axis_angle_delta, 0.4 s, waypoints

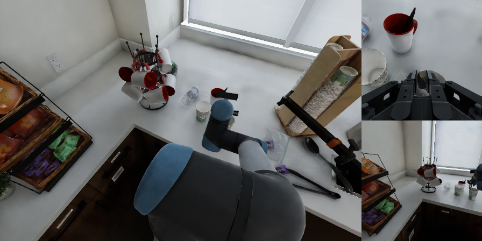R 519 -464 161, 38 -54 -75, -74 -66 10, 16. Camera 147 4 817, 52 -30 -80, -49 -87 0

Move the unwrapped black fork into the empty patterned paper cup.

position: -0.1 0.1 1.0; rotation: 0.81 -0.58 0.00 0.5; gripper: 0.0
